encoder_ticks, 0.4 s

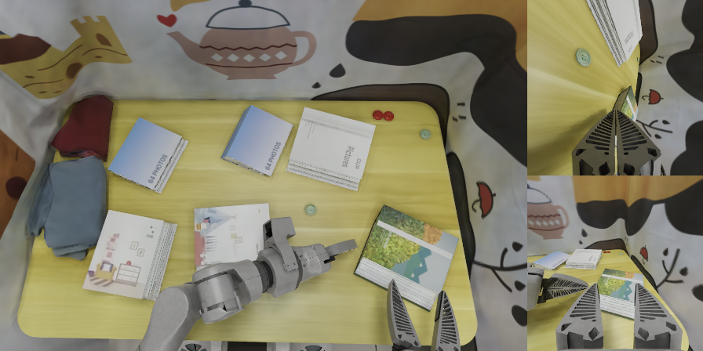R joints -161 -14 12 -158 23 -4 -19, 274 -329 117, 87 -17 -47, -20 -98 0, 83. L joints 78 6 28 -111 -101 40 45, 374 -230 35, 30 -81 -51, 18 -48 86, 0. Camera 278 -47 780, 33 2 -94, 2 -100 -2
214,1886,2188,254,2305,2008,1828,83,2931,2111,2370,788,898,2505,2563,0

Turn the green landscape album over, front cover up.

215,1893,2188,253,2304,2006,1832,85,2936,2122,2350,755,863,2516,2596,0
